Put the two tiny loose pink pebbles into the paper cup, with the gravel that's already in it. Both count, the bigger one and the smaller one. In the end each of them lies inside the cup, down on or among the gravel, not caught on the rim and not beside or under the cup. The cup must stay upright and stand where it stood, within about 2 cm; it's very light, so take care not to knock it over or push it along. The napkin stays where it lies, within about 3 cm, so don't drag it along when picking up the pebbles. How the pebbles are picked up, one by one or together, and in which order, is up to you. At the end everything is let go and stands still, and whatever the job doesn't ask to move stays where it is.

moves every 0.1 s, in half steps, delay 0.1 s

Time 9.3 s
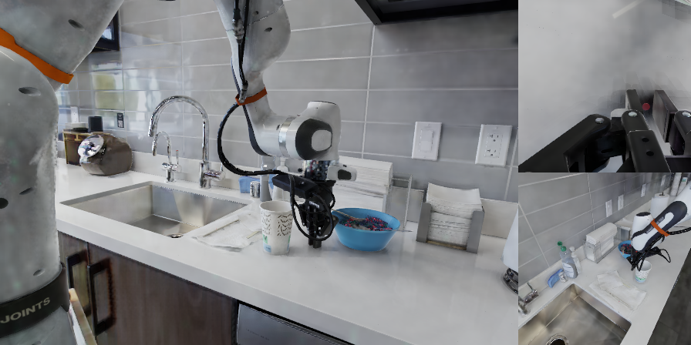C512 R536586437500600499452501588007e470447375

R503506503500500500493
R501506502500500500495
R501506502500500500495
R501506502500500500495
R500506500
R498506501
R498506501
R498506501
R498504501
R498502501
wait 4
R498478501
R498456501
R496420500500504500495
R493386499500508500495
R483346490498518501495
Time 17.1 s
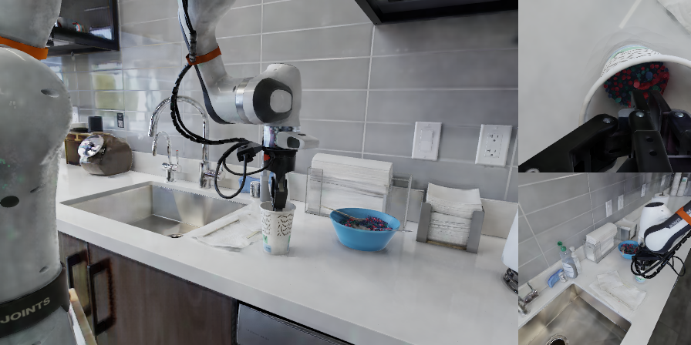C512 R511567431499600498495502600010e451429362

R497502497
R495502498
R497500497
R497498497
R497496499
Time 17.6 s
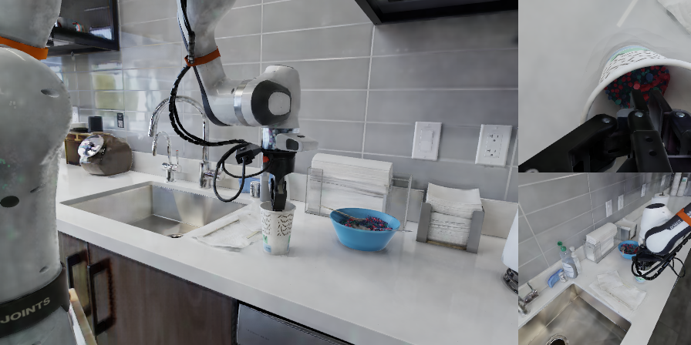C512 R511568431500600499496501600010e451429362

R497494499
R497494499
R497494499
R497494499
R499496498
hold
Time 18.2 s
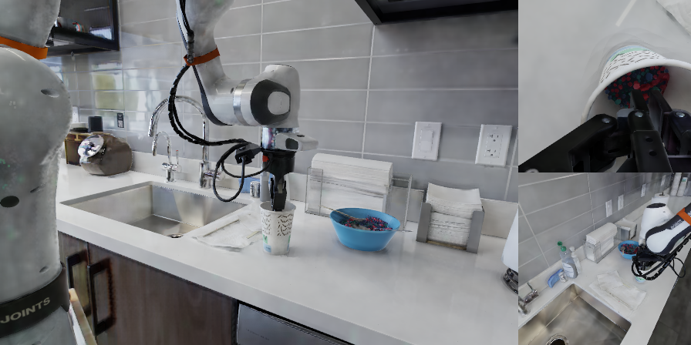C512 R510568431500600500496500600010e451429361

hold
hold
R500472500
R500444500
R484408509498508501510
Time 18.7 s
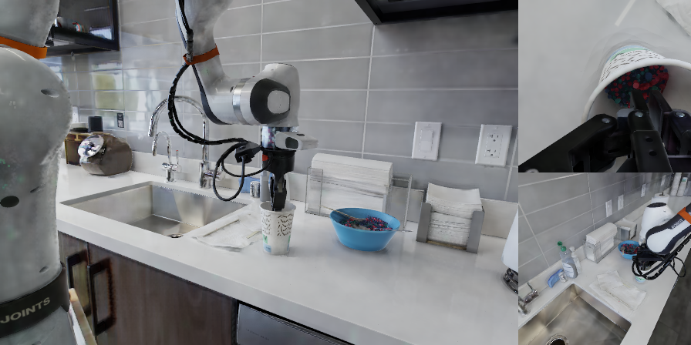C512 R511566431501600500495500600010e449428359

R470380517498518501510
R448404536498526501507
R429440548496530502500
R417478556496532502500
R439504540495526502500
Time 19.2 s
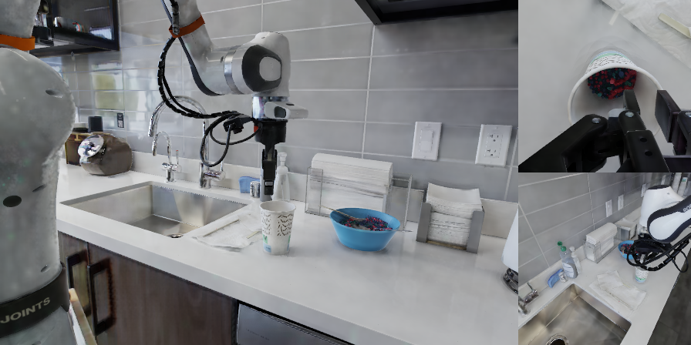C512 R502550437501600502506498600020e442424354

R444524537495528502500
R447534539494530501500
R442544547494532501500
R455540542496526500500
R457548547497526499500
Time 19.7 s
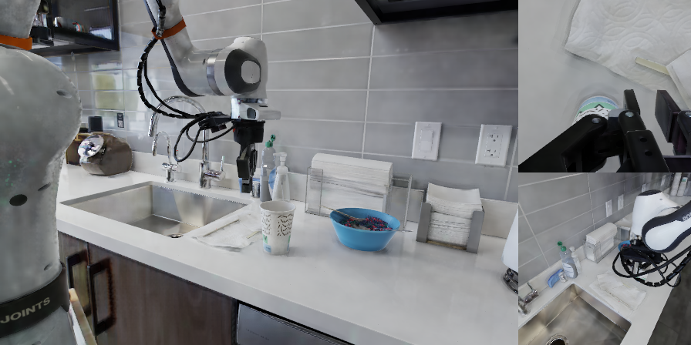C512 R489554444499600500520500598020e441425356

R462556552497528497500
R455564557497530497500
R467556549497524497500
R469562553498526496500
R471568554498528496500
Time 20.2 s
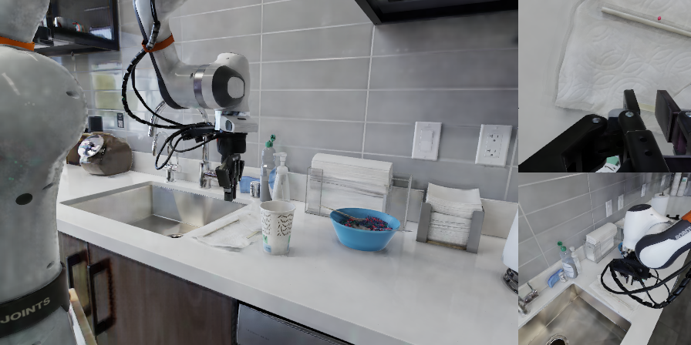C512 R479562450498600500533501594020e442427363

R470572557498530495500
R474564551498524495500
R483564545498522496500
R493562538498520496500
R499558533498518496500
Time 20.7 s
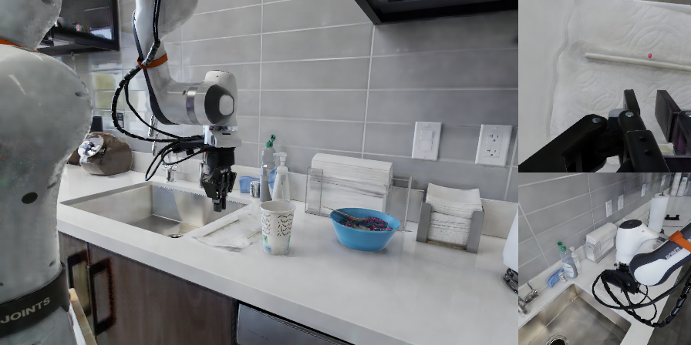C512 R472571455498600500545501589020e443431370

R502554530498516496500
R503548527498514496500
R505542526498514495500
R504536524499512494500
R504534524499512494500
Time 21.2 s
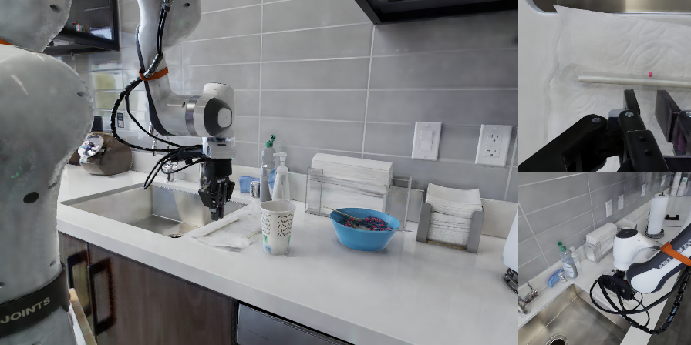C512 R471577457498600499550502586020e445434374

R505534522500510496500
R505534522498510496500
R509528520498508496500
R509524520498508496500
R511520519500506496500
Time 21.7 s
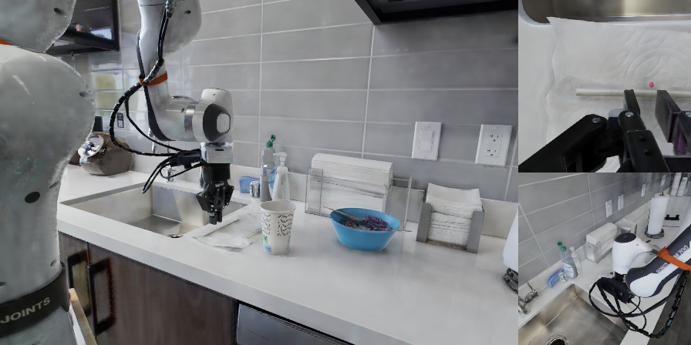C512 R470580458498600499553502585020e445435377

R510518518500506496500
R510516518499506494500
R509516516498506495500
R506514515
R505512511
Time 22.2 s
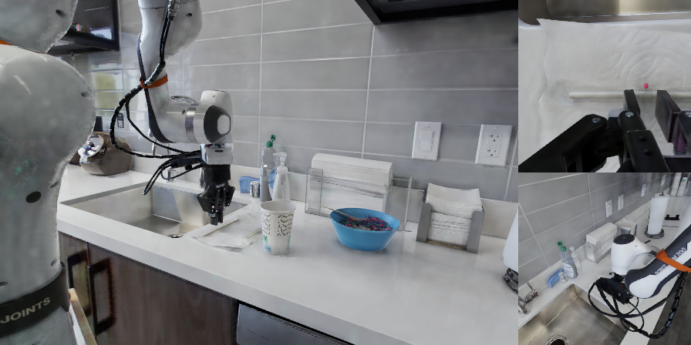C512 R471581459500600499554501584020e445436378

R505508507
R505502502
hold
R501494497
R498494496
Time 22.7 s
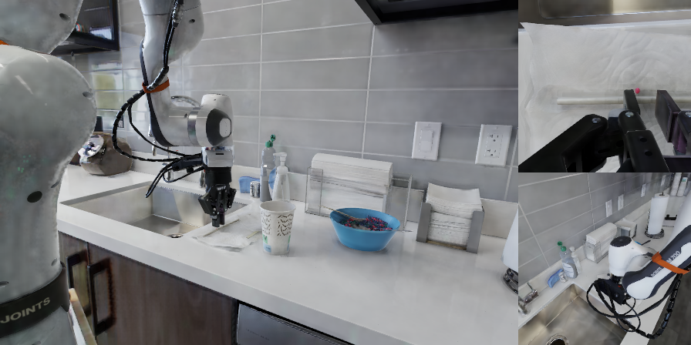C512 R472583461500600499555501583020e446438380

R496496495
R496496495
R498496495
R498496495
R498496495
R498496495
R492496497501500502495
R487496499501500502495
R481498502
R476498504
R476502504
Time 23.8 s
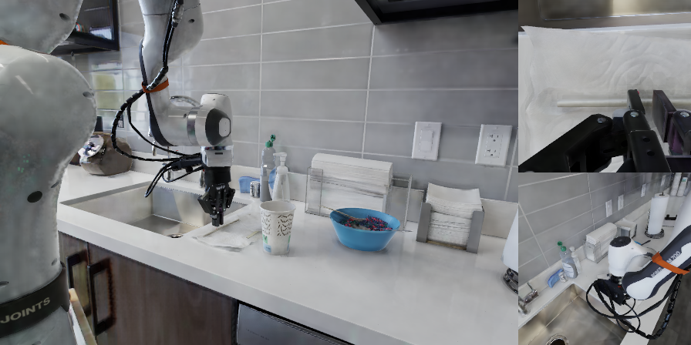C512 R470583461500600499555501584015e445438380

R477506503
R484512503
R489518500
R494518501
R496518502
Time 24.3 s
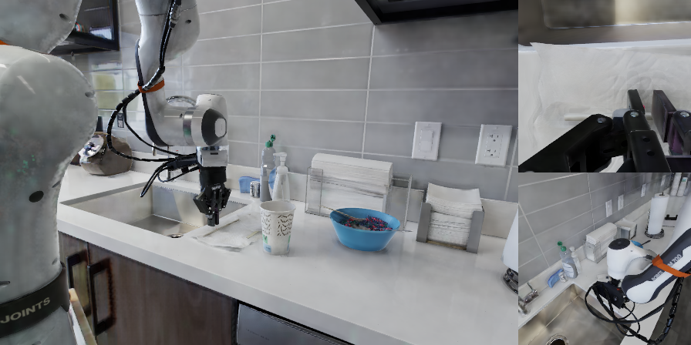C512 R468583461500600498555501584015e444438380

R498520505
R498520505
R499520507
R501518506
R503516507
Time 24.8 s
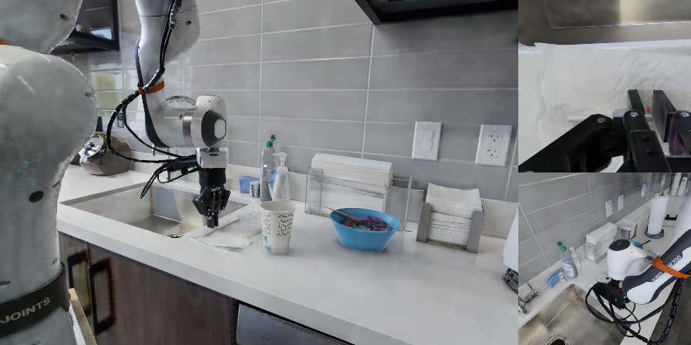C512 R467584461500600498555502584015e445438381

R505516507
R505514507
R505516507
R505518507
R505520507
R507520506
R507518506
R507516506
R505514507
